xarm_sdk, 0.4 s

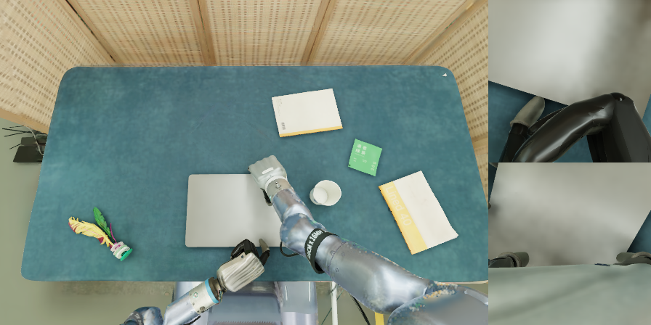R 440 -34 31, -42 10 -90, 84 42 -35, 95, tips -15 73 132, -26 160 142, -33 74 91, -46 78 77, -59 77 63. L 277 4 23, 37 -16 -91, 37 -88 30, 60, tips 7 95 118, 20 145 134, 34 86 85, 42 90 62, 55 91 47. Camera 344 14 721, 25 1 -97, 2 -100 -1
right.set_servo_cartesian([439.9, -33.7, 30.6, -159.1, -15.2, 110.7])
right.set_gripper_position(814)
right.move_thumb(-14.5, 73.3, 132.5)
right.move_index(-25.9, 159.7, 141.9)
right.move_middle(-33.3, 73.7, 90.9)
right.move_ring(-46.0, 78.4, 77.1)
right.move_little(-58.6, 77.3, 63.0)
left.set_servo_cartesian([277.3, 4.2, 22.7, 161.6, -15.4, 27.9])
left.set_gripper_position(529)
left.move_thumb(7.3, 95.0, 117.7)
left.move_index(20.2, 145.1, 133.6)
left.move_middle(33.6, 86.0, 85.2)
left.move_ring(41.6, 90.3, 61.6)
left.move_little(54.5, 90.8, 47.4)

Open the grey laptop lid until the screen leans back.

right.set_servo_cartesian([430.9, -31.0, 26.5, -158.0, -15.9, 110.7])
right.set_gripper_position(825)
right.move_thumb(-14.5, 73.5, 132.4)
right.move_index(-26.0, 159.2, 142.0)
left.set_servo_cartesian([284.8, 4.9, 39.1, 160.9, -15.8, 28.7])
left.set_gripper_position(503)
left.move_index(20.1, 145.4, 133.6)
